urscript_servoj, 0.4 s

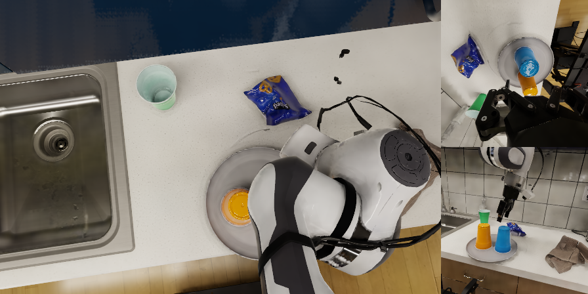R joints 6 5 -24 -135 21 134 -122, 477 -114 160, 1 23 -97, -100 8 0, 87. Camera 441 23 907, 18 -3 -98, -14 -99 0
servoj([0.1032, 0.0940, -0.4210, -2.3530, 0.3700, 2.3419, -2.1247])
rq_move(0)

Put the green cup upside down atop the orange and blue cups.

servoj([0.3225, 0.1064, -0.3054, -2.3501, -0.2282, 2.4513, -1.5172])
rq_move(1)
